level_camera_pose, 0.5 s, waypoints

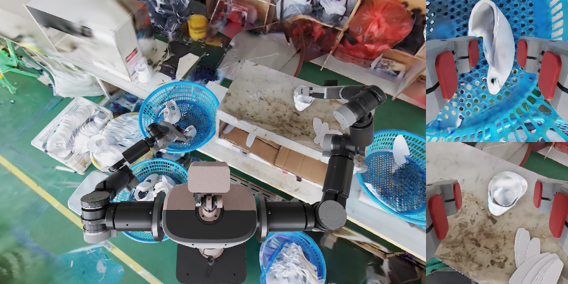R 455 831 709, 0 74 67, 100 0 0, 106. L -172 1340 769, 29 87 41, 69 11 -71, 59. Camera 1028, 0 88 47, 100 0 0
R614708427500574567600500500106 L457835442529587541569511429059

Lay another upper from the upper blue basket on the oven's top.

L457838443529587541569511429059
